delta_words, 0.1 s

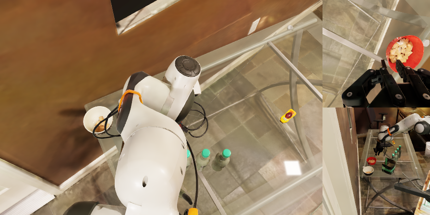R -3 856 434, -20 97 13, -85 -23 48, 28. Camera 958, 0 89 45, 100 1 0

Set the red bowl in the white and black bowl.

R left 1 down 7 away 8 tipleft 2 open 1
